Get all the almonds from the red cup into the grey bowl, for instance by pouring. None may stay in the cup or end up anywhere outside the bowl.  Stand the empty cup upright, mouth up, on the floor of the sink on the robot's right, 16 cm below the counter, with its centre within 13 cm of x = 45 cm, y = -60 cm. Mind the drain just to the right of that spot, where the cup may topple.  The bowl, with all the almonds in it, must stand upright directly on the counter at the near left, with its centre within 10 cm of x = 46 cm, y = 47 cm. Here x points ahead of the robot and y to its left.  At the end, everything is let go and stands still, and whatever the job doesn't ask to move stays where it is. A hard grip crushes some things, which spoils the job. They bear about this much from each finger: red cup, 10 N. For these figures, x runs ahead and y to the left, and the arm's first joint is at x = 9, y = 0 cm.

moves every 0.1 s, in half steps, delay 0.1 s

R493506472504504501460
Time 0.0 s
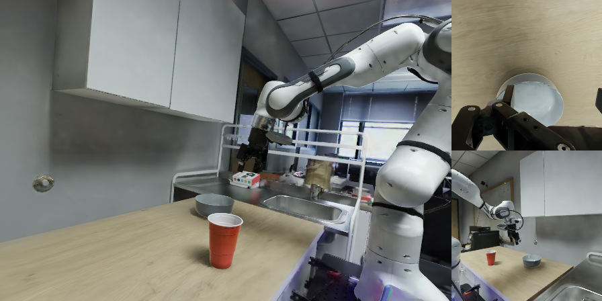C503 R524531460480598509430493429088e630434386

R485512445506506503460
R483512442506506503460
R484512428510508504465
R485510420511510506475
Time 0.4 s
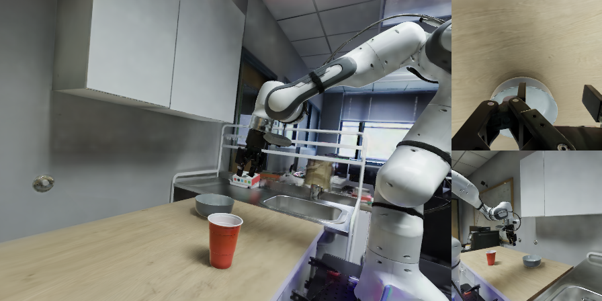C503 R521533454481598510429493430060e629434384

R486510412513512506485
R487510407515512507495
R487512407515512507500
R487512409515514507500
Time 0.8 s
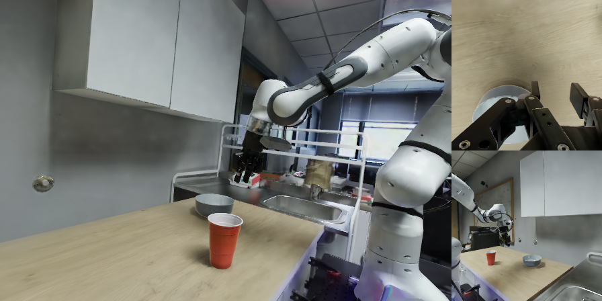C503 R517535441480597515426495433040e631435380

R495506436513510506500
R494506438513510506500
R493508436513512508500
R487510423513512508500
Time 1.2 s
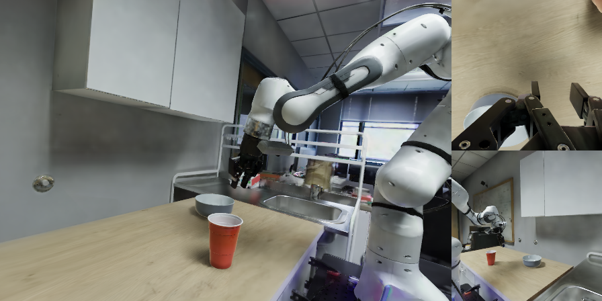C503 R514537429480596520423497436040e633436376

R492508438511510506500
R491508436513510506500
R489508433513510506500
R486510429513510508500
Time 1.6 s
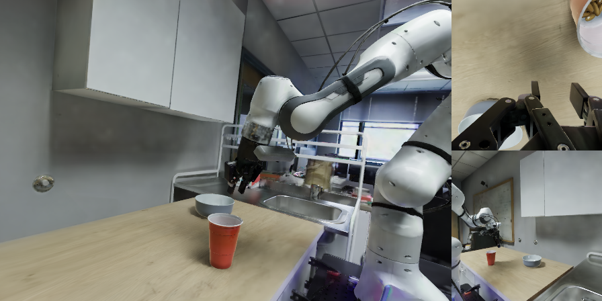C503 R512539418480595525420499440040e633436373

R489506443511508506500
R492504454511508506500
R490502462511508506500
R490500466509508506500
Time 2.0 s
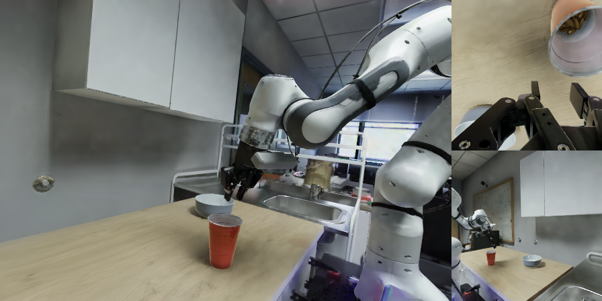C503 R510542408479593529418500442040e633437370

R487498469509506506500
R488496478507506505500
R486496485507506505500
R488496488507506505500
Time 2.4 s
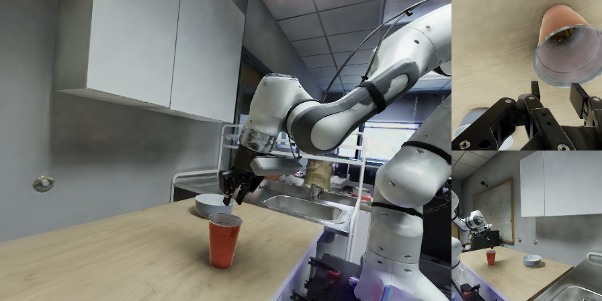C503 R509543402479592532417501444040e633438369

R488496490506504503500
R488496488506504503500
R486496487506504503500
R489496492504504503500
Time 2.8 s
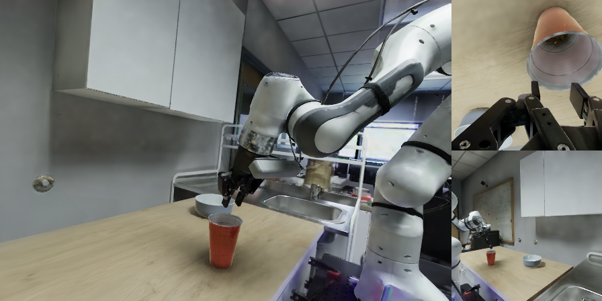C503 R509543400478592534416501445040e632438368

R490496498
R491496503
R491496503
R491496503
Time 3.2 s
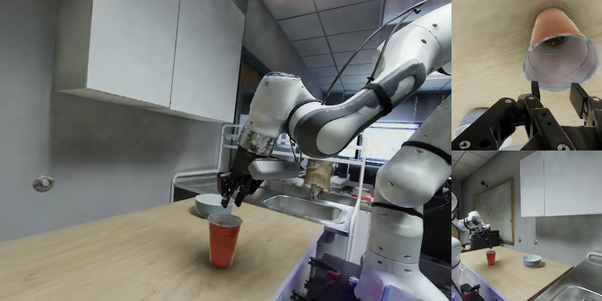C503 R508543399478591535416500446040e632438367

R491496503
R494498501
R496498501
hold
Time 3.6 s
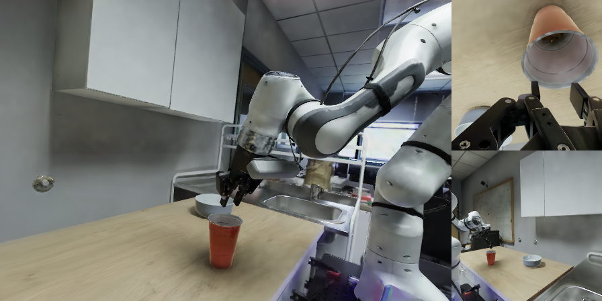C503 R507543399478591535415500447040e631438367

hold
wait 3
R494518497
R485534495
R483552495
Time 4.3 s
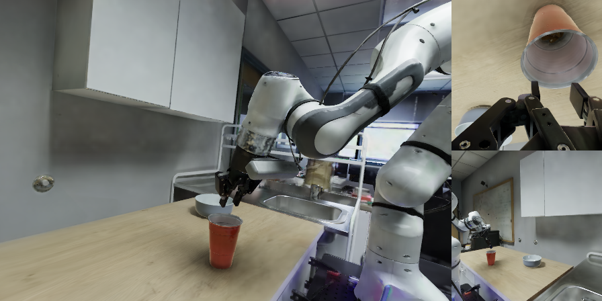C503 R507543399478591536415501447040e630438367

R481562495
R487560496498498502517
R490556496498498502517
R494544497498498502514
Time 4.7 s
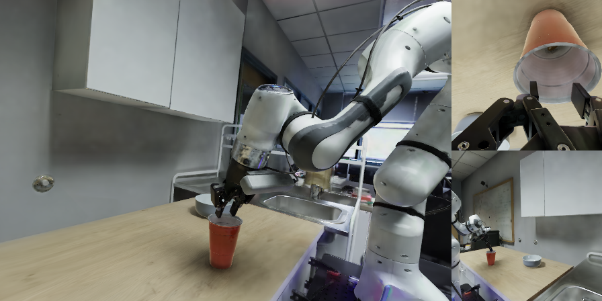C503 R505551398479591537415502447048e623437368

R498536498
R500528500
R502526500
R504524501
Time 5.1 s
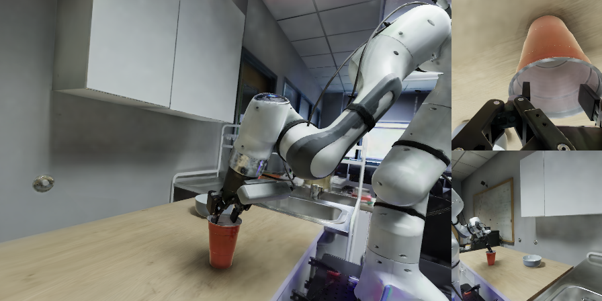C503 R504556398479591536415502447057e619436370

R506526501
R506520501
R510522500498500502500
R513524498
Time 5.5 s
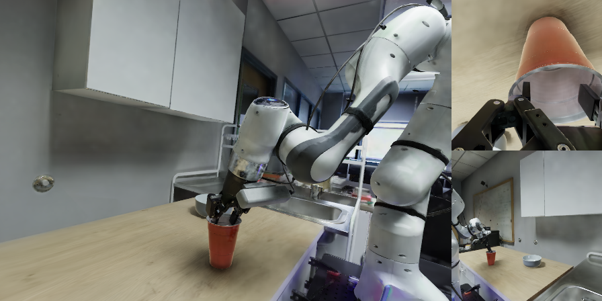C503 R504557398479591537415502447057e617436371

R514528498496500499500
R516532499
R517530497
R515530496
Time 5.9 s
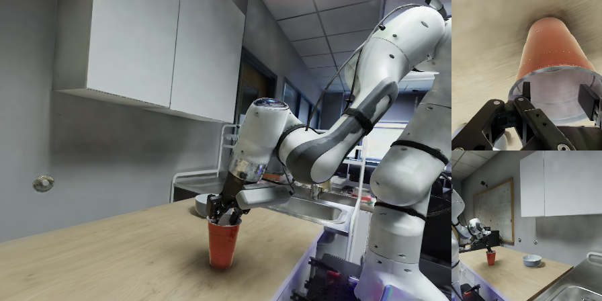C503 R504558398479591537415502447057e617436371

R517528497
R517528497
R517528497
R517528497
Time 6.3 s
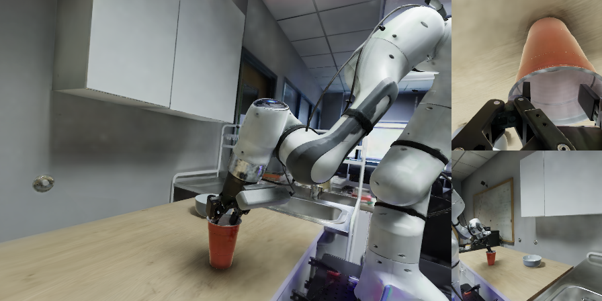C503 R504558398479591537415502447057e617436371

R515526496
R515526496
R515524496
R515524496
R515524496
R515524496
R515524496
R515524496
R515524496
R515524496
R508484501
R501444506498502500500
R495432532496510499500
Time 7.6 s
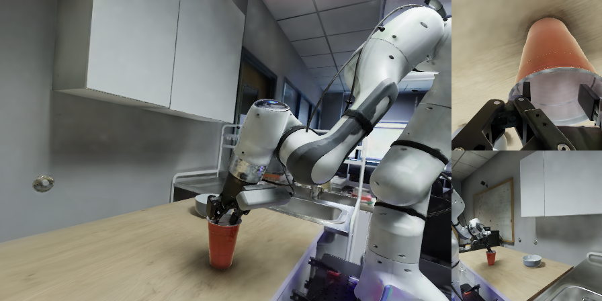C503 R504558399479591536415501447057e617436371

R486424557496520499500
R486434560496520497500
R484452570494524497500
R481468578491528494500
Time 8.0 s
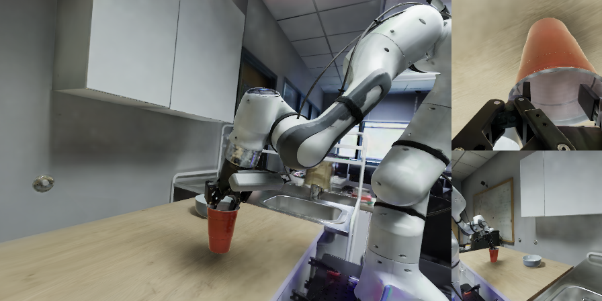C503 R502551406482591537410500456057e618435372

R478480581489530494500
R473488585485534495500
R469490586483538495500
R472492572485532495500
